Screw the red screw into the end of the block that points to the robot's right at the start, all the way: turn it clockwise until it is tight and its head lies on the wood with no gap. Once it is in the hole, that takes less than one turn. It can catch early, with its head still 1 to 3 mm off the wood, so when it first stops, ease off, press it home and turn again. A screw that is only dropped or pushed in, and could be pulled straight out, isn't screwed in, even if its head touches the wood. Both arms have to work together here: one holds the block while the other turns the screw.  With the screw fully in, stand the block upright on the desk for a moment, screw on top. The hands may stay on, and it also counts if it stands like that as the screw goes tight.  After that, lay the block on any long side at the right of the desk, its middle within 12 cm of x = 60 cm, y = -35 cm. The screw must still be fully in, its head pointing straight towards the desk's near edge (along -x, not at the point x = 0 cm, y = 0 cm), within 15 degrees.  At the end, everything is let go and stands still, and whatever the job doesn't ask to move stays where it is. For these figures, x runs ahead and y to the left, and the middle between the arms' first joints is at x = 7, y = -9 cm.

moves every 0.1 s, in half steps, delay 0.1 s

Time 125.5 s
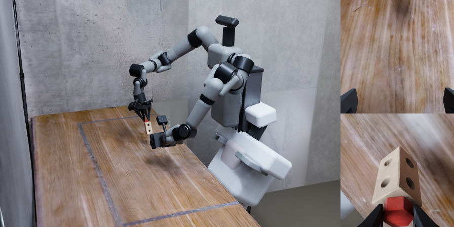C521 R475677702527595483412531535023e497612774 L491690658463552577591505541069e563598625

R475504572526506509490 L511494466
R474512570529508512490 L507494481
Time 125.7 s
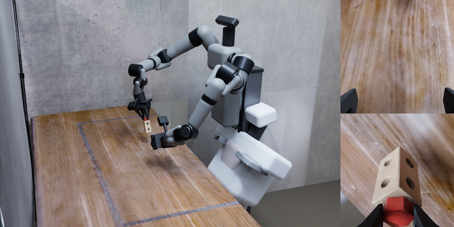C521 R473678709524597491412526539023e497608774 L492689655463552577591505541069e564598624

R477518563529508512490 L501496494
R485516546523504509490e499470488
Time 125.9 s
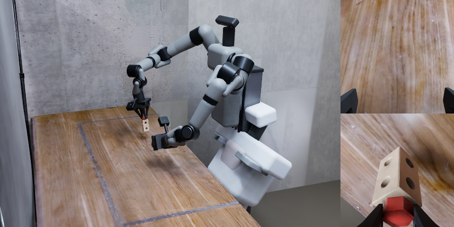C521 R471680716520598501412518545023e497606774 L493689654462552576591506541069e564598624

R488518532523504509490e499472477
R486518519522506512490
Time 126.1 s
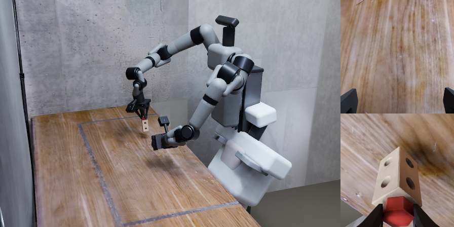C521 R470683721519598509413512548023e497604773 L493689654462552576591506541069e564597624

R490520514519504511490
R494512509512502507490
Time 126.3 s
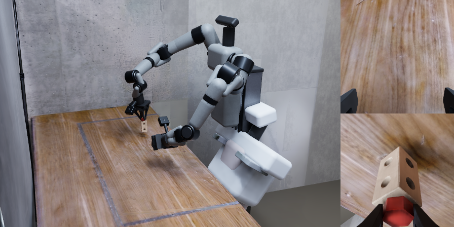C521 R469685722516598515414506550023e497603770 L493689654462552576591506541069e564597624

R495510503e501470480
R494512502e502468482
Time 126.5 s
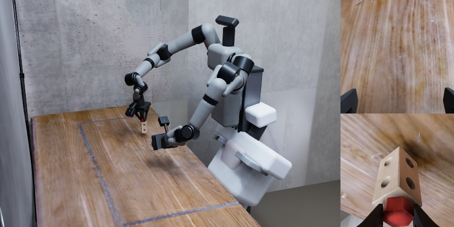C521 R469687723515597517414505551023e497601768 L493689654462552576591506541069e565597624

R494508499
R493504500
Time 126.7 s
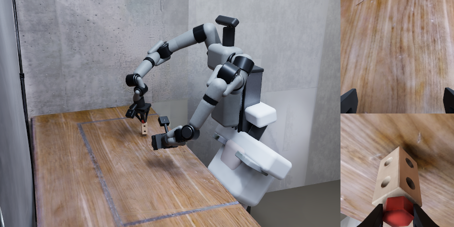C521 R469687723515597517414504551023e497599767 L493689654463552577591506541069e565597624

R498510501
R498514501e504478481
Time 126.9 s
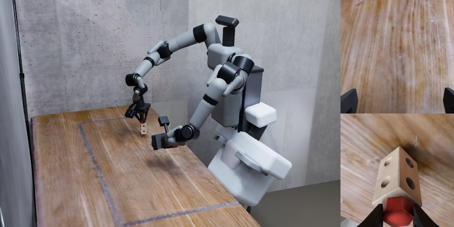C521 R468688723514598517414504551023e497599766 L493689654463552577591506541069e565597624

R501514502e503470476
R497502499
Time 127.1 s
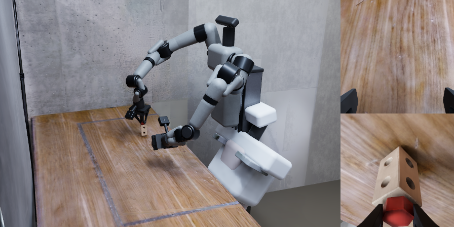C521 R469691725515597518414504551023e497597765 L493689654463552577591506541069e565597624

R492496491
R498502497500500500540
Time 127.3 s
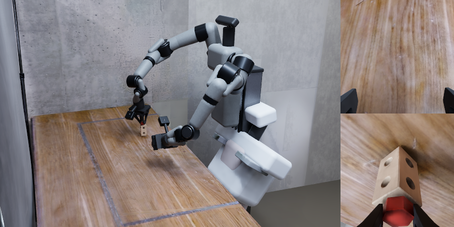C521 R469690723514597517414504551023e497596764 L493689654463552577591506541069e565597624

R500502500500498500540e503488491
R500502500500498500537e502486492
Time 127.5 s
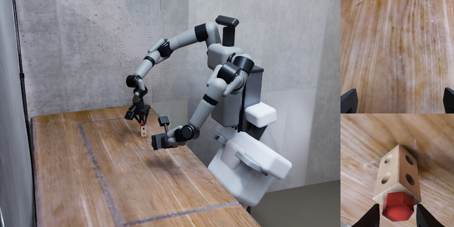C521 R469691723515598517414504551049e497596763 L493689654463552577591506541069e565597624

R498498501501498502516
R496498501
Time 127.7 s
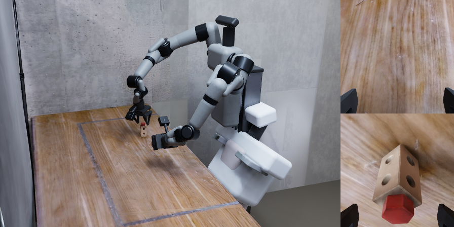C521 R469691723515597517414504550064e497595762 L493689654463552577591506541069e565597624

R497498499
hold
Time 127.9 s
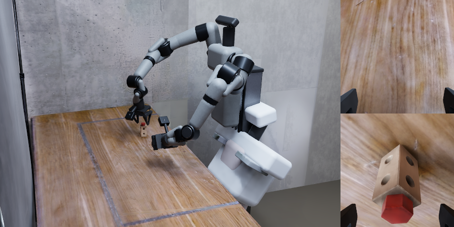C521 R469690723514597517414504550064e498595762 L493689654463552577591506541069e565597624

hold
hold
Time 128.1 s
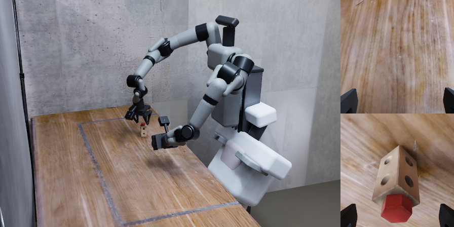C521 R468690723514598517413504550064e498595762 L493689654463552577591506541069e565597624

R502502503
hold
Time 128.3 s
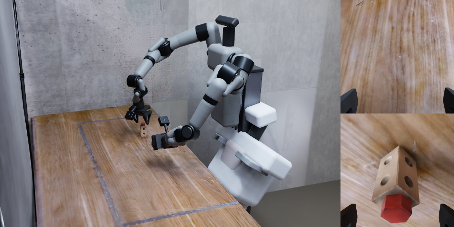C521 R468690723514598517413503550064e498595762 L493689654463552577591506541069e565597624

hold
hold
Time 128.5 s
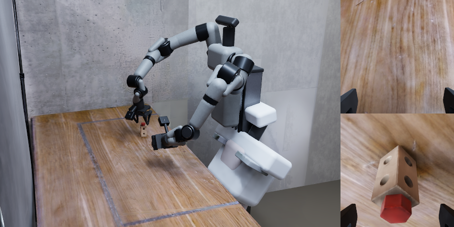C521 R468690723514598517413503550064e498594762 L493689654463552577591506541069e565597624

hold
R503502501504488499513
R503506501512474499513
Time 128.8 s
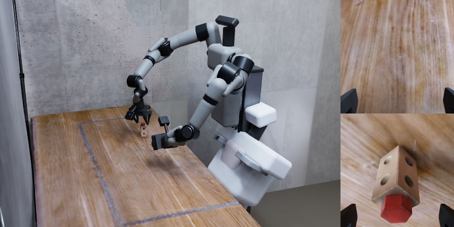C521 R468691723513597518412503548070e498595761 L493689654463552577591506541069e565597624

R507508500516466499508
R510510493515464497500e509484453
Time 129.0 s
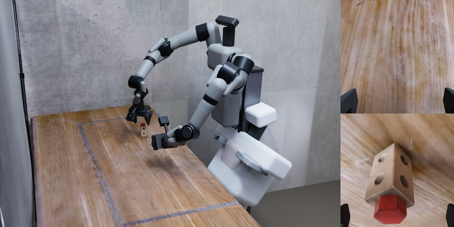C521 R468692724511596525407501537076e498594758 L493689654463552577591506541069e565597624

R507512496515464497500e511482452
R499510491513466501500
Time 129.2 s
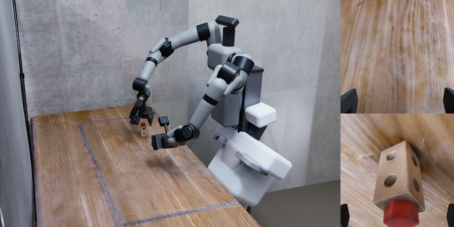C521 R470694725509594533403501525077e499593754 L493689654463552577591506541069e565597624

R498510489511470502500
R501512497512474499500
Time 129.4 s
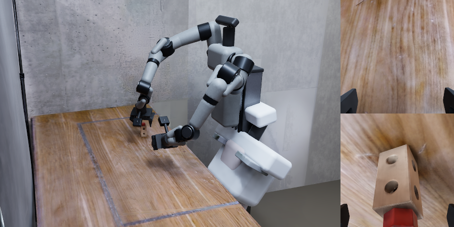C521 R470695724504593537401499514077e500593750 L493689654463552577591506541069e565597624

R498510497509478499500
R497508495508476502500
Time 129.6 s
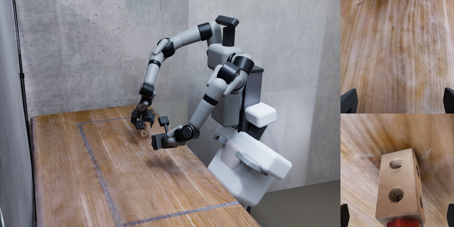C521 R470696724502591541400499506077e500592748 L493689654463552577591506541069e565597624

R498508497510472501500
R501506497509478499500e510494472
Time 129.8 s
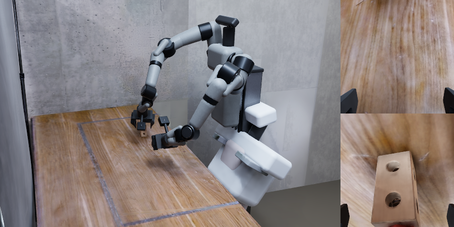C521 R469697725497590544400499497077e501592746 L493689654463552577591506541069e565597624

R501504494510476501480e512492471
R500502493512472499480
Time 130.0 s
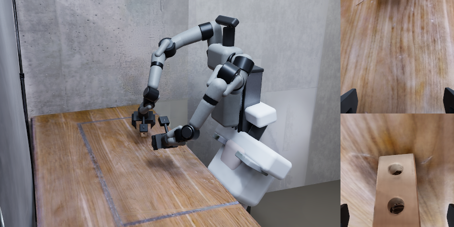C521 R469698724494588547401499489067e502592743 L493689654463552577591506541069e565597624

R498500494509480499460
R498498494503494501460
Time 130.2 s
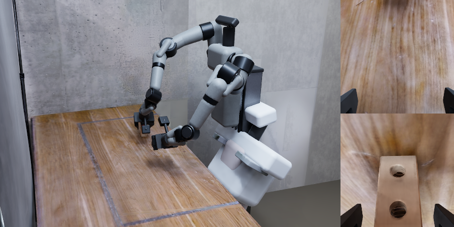C521 R469698724490586549402500481043e503591741 L493689654463552577591506541069e565597624

R498498497500498500460
R500500500500500500471
